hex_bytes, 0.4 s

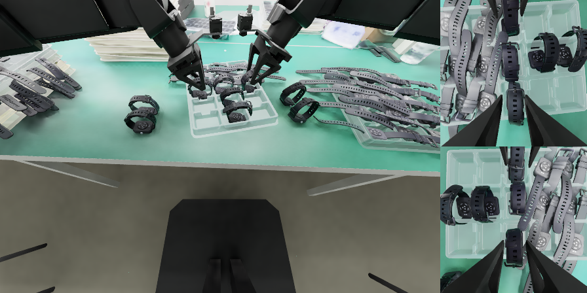R 94 214 357, -42 90 -9, -20 1 98, 38. L -53 215 333, 42 91 3, 10 -1 -99, 38. Base. Camera 263, 0 87 49, 100 0 0

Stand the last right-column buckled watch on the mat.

8167F78037F47FE7EFE458057F77FA80B802801E42800800800
